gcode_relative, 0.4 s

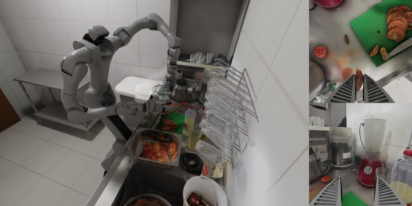R 461 139 206, 69 69 -21, 71 -70 4, 74. L 390 339 221, -2 1 -100, -50 -87 0, 16. Camera 656 -802 878, -28 77 -56, 94 34 0

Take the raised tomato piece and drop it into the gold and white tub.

T1 G91 G1 X-113.5 Y90.5 Z19.6 A2.7 B0.4 C13.0 S74.5
T2 G91 G1 X0.0 Y0.0 Z0.0 A0.0 B0.0 C0.0 S14.8
